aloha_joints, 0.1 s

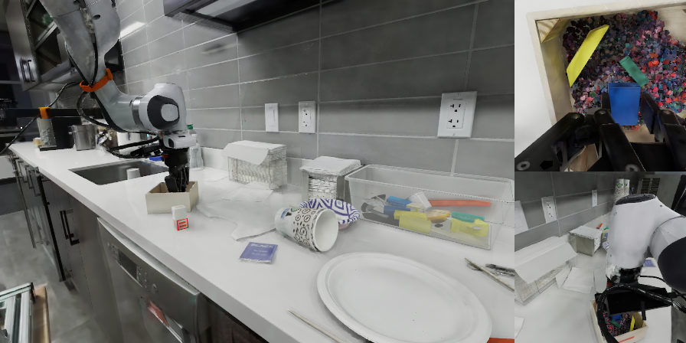R joints 10 11 17 -131 -5 143 77, 468 247 27, 0 1 -100, 73 69 1, 35. Camera 152 -517 294, 62 75 -23, 76 -65 -4
[0.181, 0.193, 0.298, -2.295, -0.093, 2.489, 1.352, 0.39]

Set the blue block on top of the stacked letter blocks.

[0.181, 0.192, 0.298, -2.296, -0.093, 2.489, 1.352, 0.36]
